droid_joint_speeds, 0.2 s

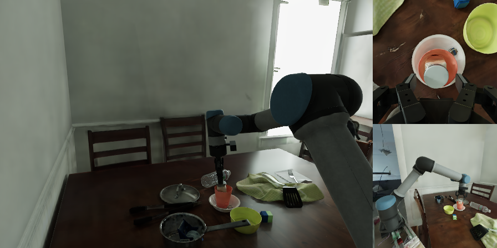R joints -212 -47 69 -103 -95 118, 667 -286 130, -17 0 -99, -49 87 9, 63. Camera 196 566 593, 60 -77 -22, -78 -62 2

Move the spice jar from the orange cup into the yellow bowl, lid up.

[0.00, 0.01, 0.02, -0.02, 0.00, 0.00, 0.26]
